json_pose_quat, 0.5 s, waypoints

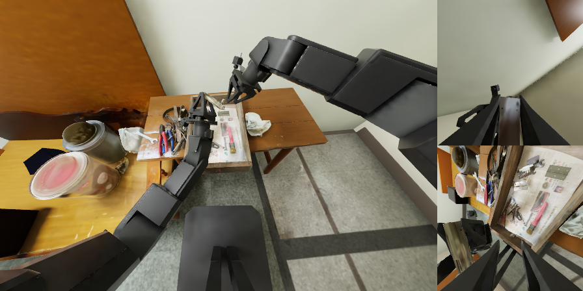R 594 -27 267, -3 51 -86, 37 -79 -49, 37. L 576 74 295, 82 -10 57, -44 53 73, 30. Base. Camera 214 27 574, 51 0 -86, -1 -100 -1
{"right": {"position": [0.594, -0.027, 0.267], "rotation": [0.264, -0.945, -0.187, -0.035], "gripper": 0.037}, "left": {"position": [0.576, 0.074, 0.295], "rotation": [0.786, 0.264, 0.383, 0.407], "gripper": 0.030}, "base": [0.000, 0.000, 0.000]}

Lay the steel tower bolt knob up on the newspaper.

{"right": {"position": [0.587, -0.012, 0.319], "rotation": [0.337, -0.912, -0.231, -0.032], "gripper": 0.038}, "left": {"position": [0.584, 0.068, 0.286], "rotation": [0.774, 0.300, 0.391, 0.398], "gripper": 0.000}}
